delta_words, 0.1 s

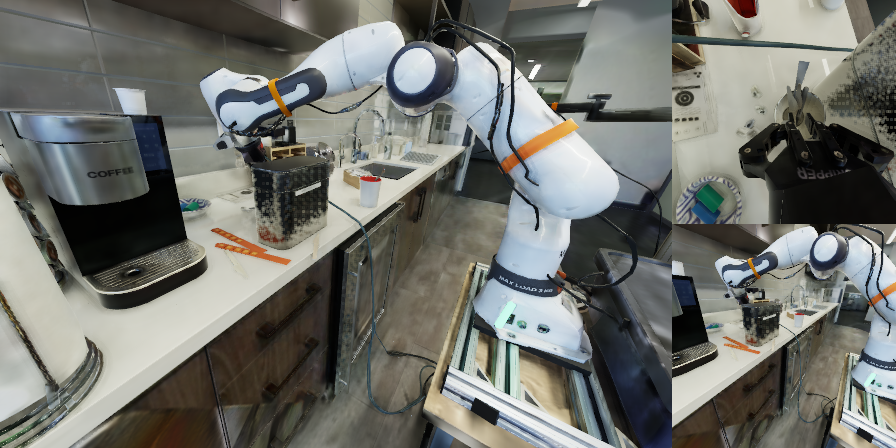R -206 241 828, 31 90 32, 71 1 -71, 26. Camera 354, 2 40 91, 100 -5 0

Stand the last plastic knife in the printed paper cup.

R right 3 up 1 near 1 tipaway 0 close 1
